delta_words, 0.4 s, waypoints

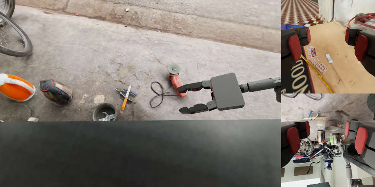R 242 735 286, -85 53 -1, 0 -1 -100, 106. L -788 917 -276, -59 34 -73, -77 4 64, 106. Base. Camera 985, 0 91 41, 100 0 0

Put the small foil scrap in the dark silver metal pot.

R right 0 L down 6 B500500500
